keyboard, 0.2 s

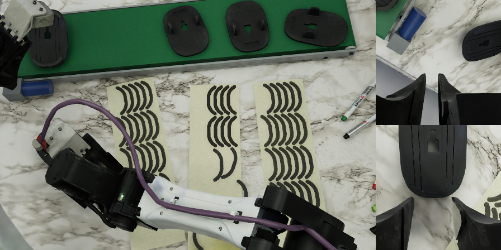R -271 816 248, -59 61 54, 67 -2 75, 49. L -390 693 395, 19 97 15, 67 -1 -74, 17. Camera 852, -9 92 38, 100 9 0

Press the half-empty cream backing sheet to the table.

R> d10 r21 w3 k1 x42 L> d11 f3 s4 q2
